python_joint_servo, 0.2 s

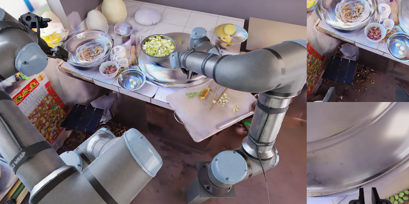R joints -70 -110 -103 -57 90 34, 585 -245 97, 0 0 -100, -25 -97 0, 15. L joints -44 -53 -110 -86 70 42, 372 376 435, 47 0 -88, 1 -100 0, 88. Camera -193 -28 940, 57 1 -82, 0 -100 -1
right.servo_j([-1.228, -1.923, -1.805, -0.989, 1.572, 0.589])
right.gripper.move(0.015)
left.servo_j([-0.763, -0.932, -1.921, -1.504, 1.225, 0.735])
left.gripper.move(0.088)

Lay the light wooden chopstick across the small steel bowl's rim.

right.servo_j([-1.393, -1.824, -1.957, -0.936, 1.572, 0.568])
right.gripper.move(0.016)
